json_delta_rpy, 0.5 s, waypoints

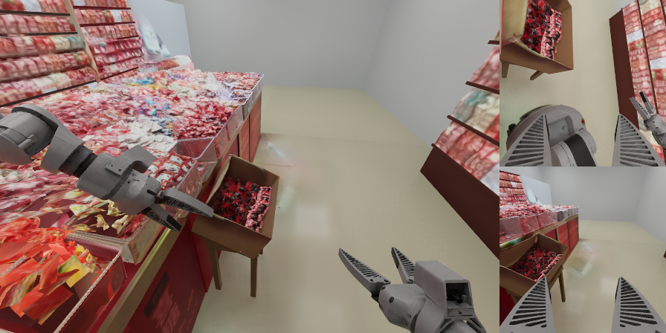R 340 -260 103, 93 1 -37, 2 -100 1, 119. L 385 170 168, 11 -66 -74, -20 -74 64, 119. Base. Camera 46 28 550, 83 0 -55, 0 -100 0

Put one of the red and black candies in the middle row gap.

{"right": {"position": {"x": 0.0, "y": 0.0, "z": -0.1}}, "left": {"position": {"x": -0.4, "y": 0.4, "z": -0.7}, "rotation": {"roll": 0.2, "pitch": -0.1, "yaw": -0.1}}, "base": {"forward": 24.7, "left": 2.0, "turn_left": -1.5}}
